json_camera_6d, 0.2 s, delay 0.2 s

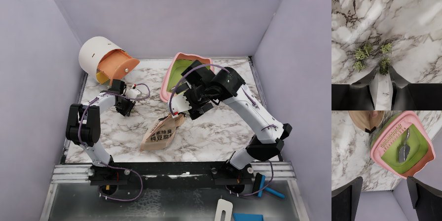R 113 -47 740, -30 19 93, -51 -86 2, 80. L -222 13 1059, 27 20 94, 76 56 -34, 18. Camera 951, -2 -49 -87
{"right": {"position": [0.113, -0.047, 0.740], "rotation": [-0.809, 0.468, -0.355, -0.506, -0.863, 0.016], "gripper": 0.080}, "left": {"position": [-0.222, 0.013, 1.059], "rotation": [0.596, -0.803, 0.002, 0.756, 0.560, -0.339], "gripper": 0.018}}

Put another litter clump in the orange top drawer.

{"right": {"position": [0.113, -0.047, 0.740], "rotation": [-0.810, 0.467, -0.355, -0.505, -0.863, 0.016], "gripper": 0.080}, "left": {"position": [-0.223, -0.022, 0.950], "rotation": [0.569, -0.821, -0.049, 0.774, 0.555, -0.305], "gripper": 0.000}}
